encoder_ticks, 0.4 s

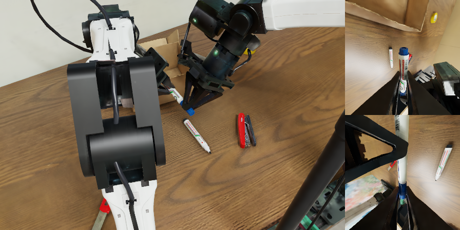R joints 24 99 77 -51 -36 27, 299 -8 169, -3 63 -78, 1 -78 -63, 14. L joints -21 114 97 -59 39 -25, 370 5 167, -4 -64 -77, 3 -77 64, 14. Camera -93 260 694, 56 -32 -76, -50 -87 0
2322,3169,2924,1466,1643,2357,14,1812,3344,3151,1382,2489,1760,14

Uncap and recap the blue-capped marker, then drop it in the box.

2300,3182,2957,1480,1689,2361,0,1787,3342,3133,1343,2548,1760,0
